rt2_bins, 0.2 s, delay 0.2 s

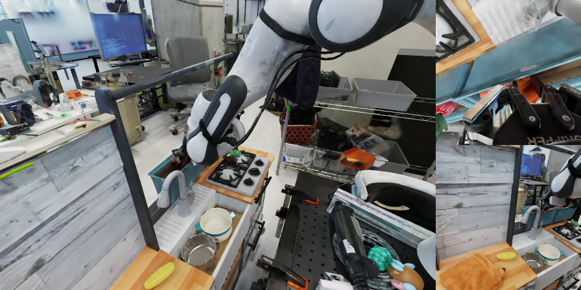R 751 -103 160, 47 -13 -88, 37 93 7, 36. Camera 306 434 644, 41 -75 -52, -88 -48 0

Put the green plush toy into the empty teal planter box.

0 125 128 136 128 129 129 154
